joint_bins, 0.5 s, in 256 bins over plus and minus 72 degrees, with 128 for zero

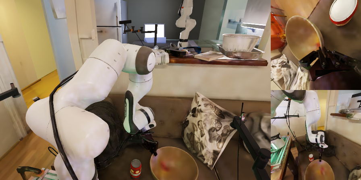R joints -17 55 -1 -115 -68 147 76, 431 -212 275, -21 -47 -86, 41 75 -51, 16. Camera -282 -255 1072, 87 20 -44, 23 -97 0

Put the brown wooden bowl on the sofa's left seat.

127 128 129 128 128 126 127 140
